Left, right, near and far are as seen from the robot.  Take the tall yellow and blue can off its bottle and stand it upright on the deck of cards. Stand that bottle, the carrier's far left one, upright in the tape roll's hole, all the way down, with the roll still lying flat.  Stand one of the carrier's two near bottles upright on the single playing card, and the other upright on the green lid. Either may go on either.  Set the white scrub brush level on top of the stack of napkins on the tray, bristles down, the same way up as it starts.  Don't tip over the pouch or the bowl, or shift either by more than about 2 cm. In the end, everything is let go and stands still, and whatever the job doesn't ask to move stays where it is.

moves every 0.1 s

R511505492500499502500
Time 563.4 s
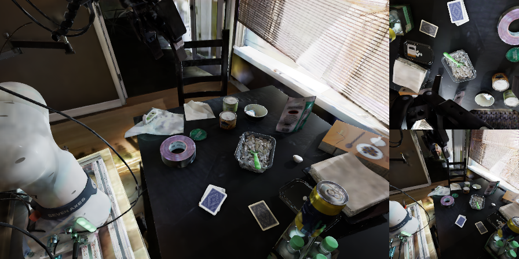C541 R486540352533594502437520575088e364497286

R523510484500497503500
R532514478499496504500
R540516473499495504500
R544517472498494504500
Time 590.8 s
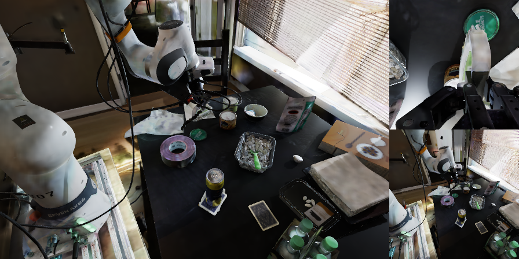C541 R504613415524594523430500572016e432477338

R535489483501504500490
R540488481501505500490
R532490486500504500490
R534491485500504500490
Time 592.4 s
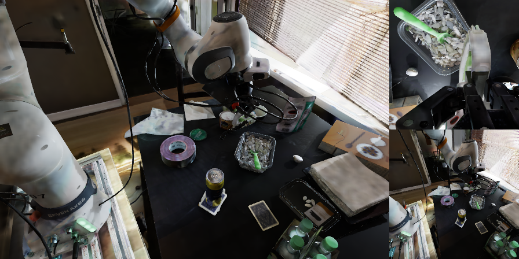C541 R543606391529594518447500585016e442480337

R541497484500505500490
R546496482500505500490
R539497486501504500490
R540497484501504500490
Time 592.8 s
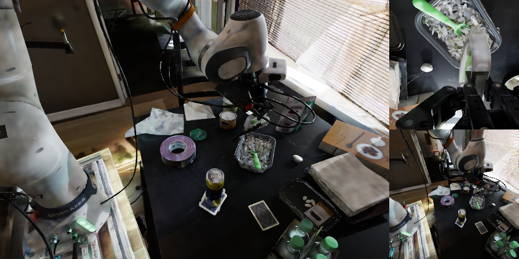C541 R553605386530594516452500588016e446482337

R542498483501504500490
R546497481501505500490
R539498485501504500490
R541499484501504500490
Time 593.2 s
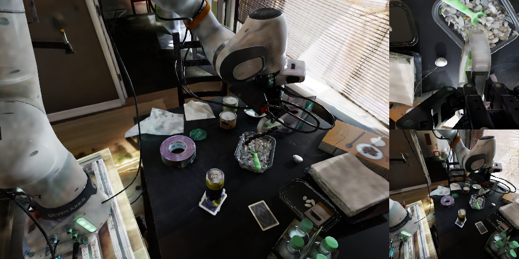C541 R564603380530594514457500590016e450484338

R542499484501504500490
R547499481501505500490
R539500485500504500490
R541501484501504500490
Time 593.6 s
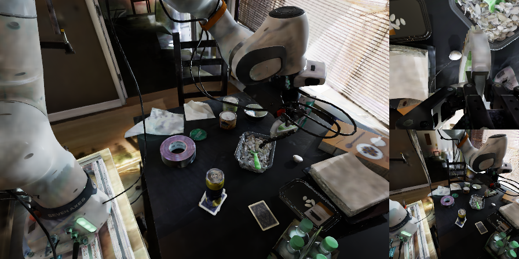C541 R574602374531594512462500592016e455487338

R543501484501505500490
R548501481501505500490
R540501485501504500490
R542503484501504500490
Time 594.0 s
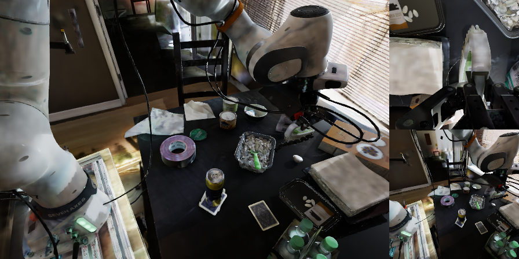C541 R584602368532594510467501594016e461491339

R544504484501505500490
R548504481502506500490
R541504485502505500490
R542505484502505500490
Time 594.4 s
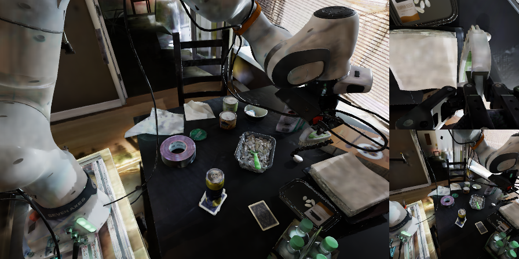C541 R594602362532594509471501596016e467496339

R544505484502505500490
R548505482502506499490
R541505485502506499490
R542508484502506500490
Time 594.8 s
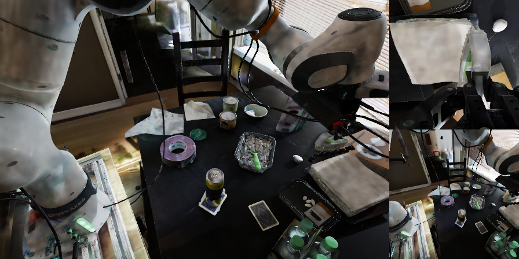C541 R604602357533594507475501597016e473502338

R544511484502507500490
R549512482502508500490
R540511486502506499490
R540518486502506499490
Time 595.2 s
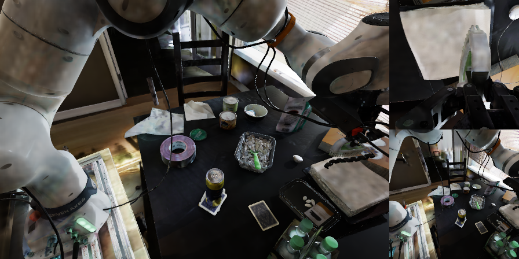C541 R614604351533594505480502598016e479510337

R540524487502506500490
R540526487503506500490
R537533487503505499490
R533537490503504499490
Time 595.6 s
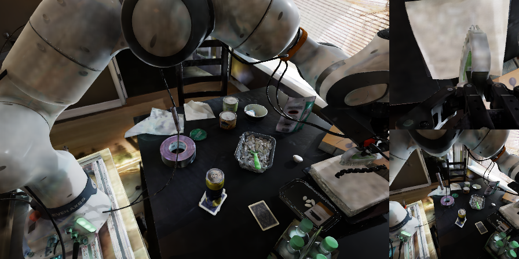C541 R622611347533594503484502599016e485520336

R527537493503503499490
R521529497503502499490
R516524501504502499490
R513520502504502499490
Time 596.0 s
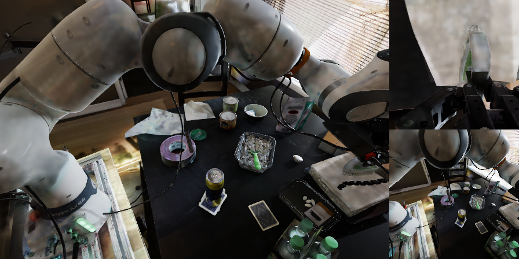C541 R626619345533594502485504599016e489529335

R510518502505502500490
R509517502505502500490
R507516501505502500490
R507515500504502499490
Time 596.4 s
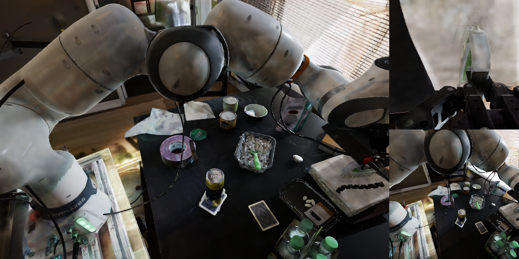C541 R627623345533594502485503599016e491532335

R506514500504502499490
R506513501504502499490
R507512501505502499490
R507509501505502499490
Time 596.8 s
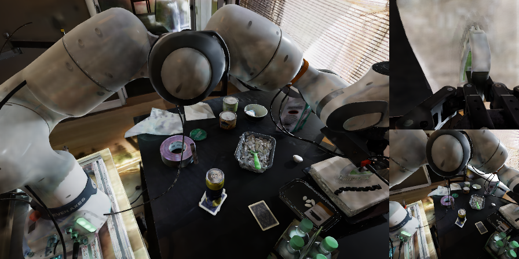C541 R627626345532595502484503599016e491534335

R507507500505502498490
R507505500504502498490
R507504500504502498490
R507504501504502498490
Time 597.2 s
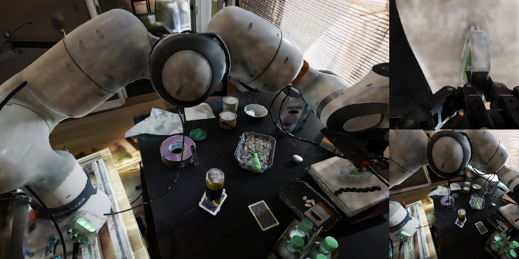C541 R627626345532595502485503599016e491535335

R507504501504502498490
R506504500504502498490
R505503499502501498490
R504502500
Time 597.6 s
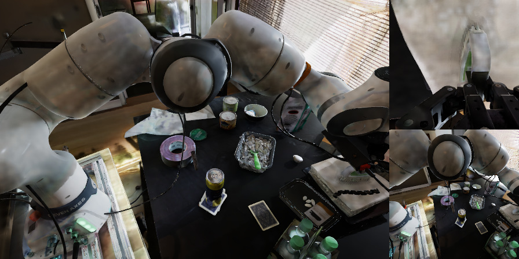C541 R628627345533594505486500599016e492536334

R502501501
hold
hold
hold
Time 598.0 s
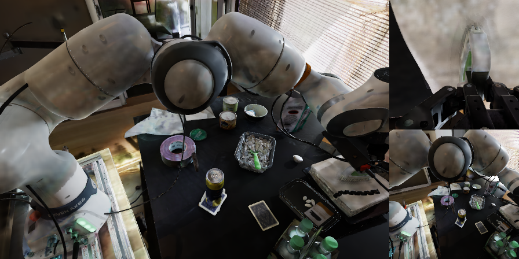C541 R629627345534594505486500599016e492537333

hold
R499500500500500501523
R499500500500500501523
R499484500500500501523
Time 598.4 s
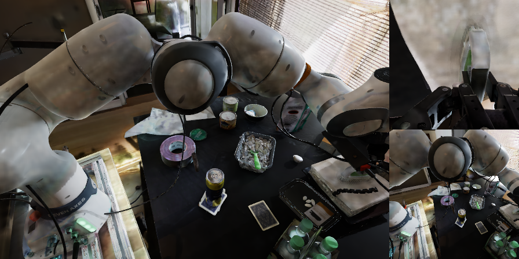C541 R629627345534594505486500599025e492537333

R499469500500500501514
R490460492
R478455483
R464464471499505505500
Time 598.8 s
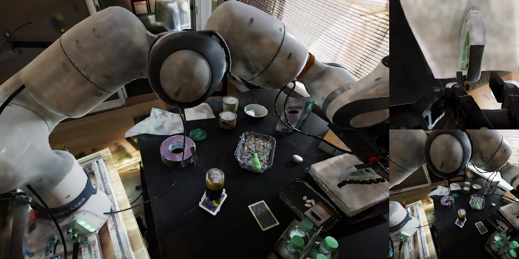C541 R631618345537593506487499599039e491532333

R453474463499509508500
R449483463499511509500
R445490463499514510500
R443493465499515510500
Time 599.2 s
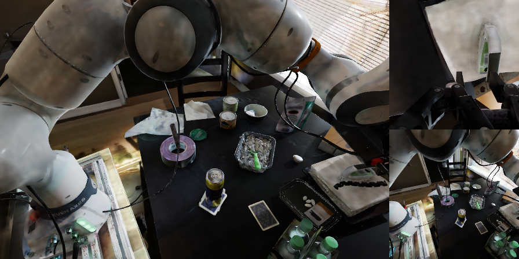C541 R623613334533594502498499600039e487520332

R443494466499516510500
R442493465499516510500
R441492464500517510500
R441492464500516510500
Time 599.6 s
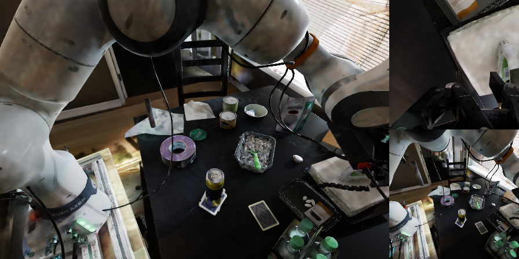C541 R613613324527596498514498599039e483512332

R441492464501516511500
R440491464501517511500
R442491465501517510500
R442491466501517510500
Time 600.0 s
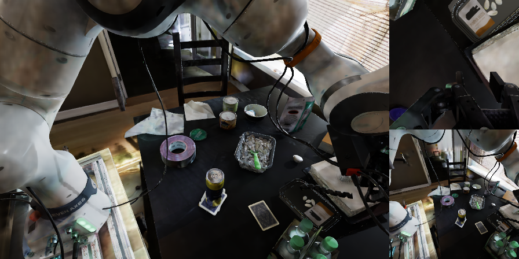C541 R602612314520598496530498595039e479506330

R442491466502517510500
R443492468502516509500
R443491467503516509500
R442491468503516509500
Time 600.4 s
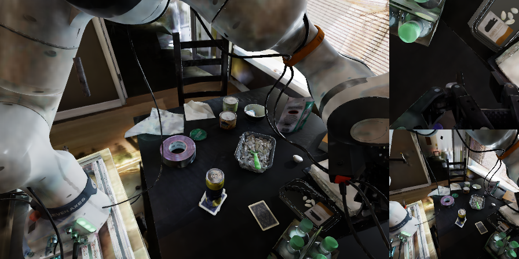C541 R592611303513599495545499589039e475501328

R444491469503516509500
R444492469504517508500
R444493469505517508500
R446494471505516508500
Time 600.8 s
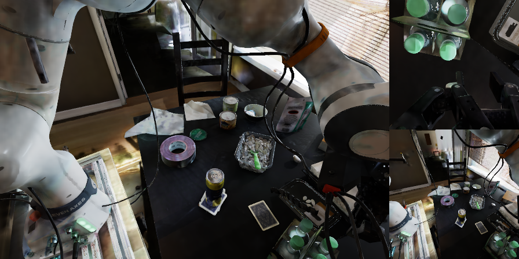C541 R582610294507600495557500582039e472497326

R447497472505514507500
R451499476505512506500
R455501481505510505500
R461501487505508504500
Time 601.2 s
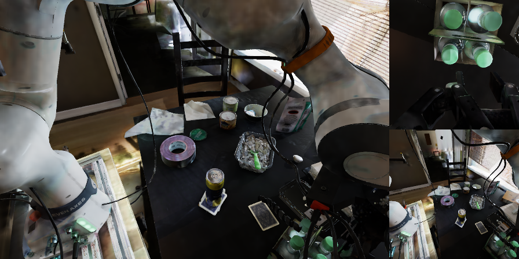C541 R571612283502600497567501574039e469494322

R469504493504505503500
R475506498503503502500
R480507500503502501500
R483507501
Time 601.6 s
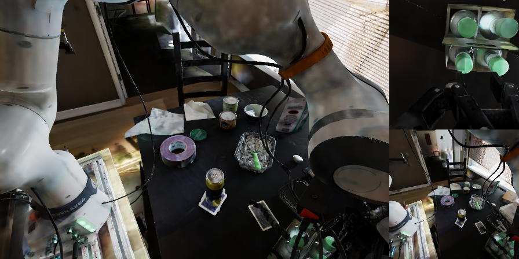C541 R567614282500600499570501572039e469493321

R486506500
R487507499
R488507498
R489508498
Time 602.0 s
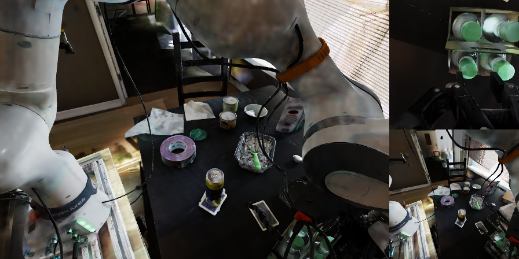C541 R565617281500600499571501571039e469493321

R490506498
R492504499
R493503499
R493501500
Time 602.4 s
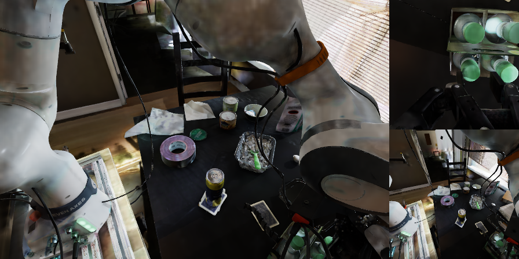C541 R565618281500600499571501570039e469494321

R493501500
R493501499
R493500500
R494499500
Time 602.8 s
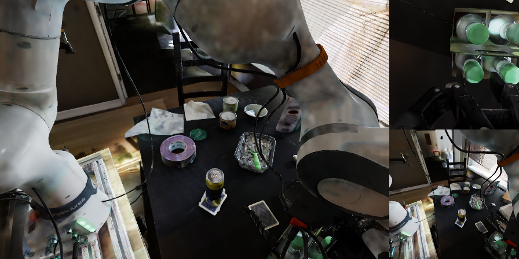C541 R564619280500600500570501571039e469493321

R496497502
R498496503
R499496503
R499497501
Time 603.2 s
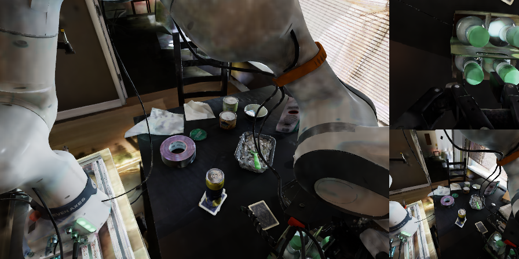C541 R563618281500600501570499571039e468493320

hold
hold
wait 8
R501506499
R501510499499501501500
